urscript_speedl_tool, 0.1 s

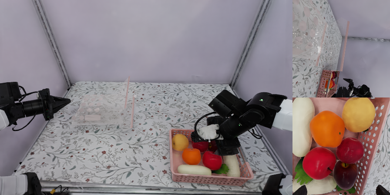R 249 516 357, -15 95 28, -10 -30 95, 88. L -327 429 490, 76 25 60, 18 -97 17, 0. Camera 668, -1 64 76, 100 1 0

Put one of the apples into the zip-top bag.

speedl(in_tool([-0.021, -0.027, -0.004, 0.07, 0.01, -0.17]), a=5) # right
rq_move(2) # right
speedl(in_tool([0.000, 0.000, 0.000, 0.00, 0.00, 0.00]), a=5) # left
rq_move(255) # left
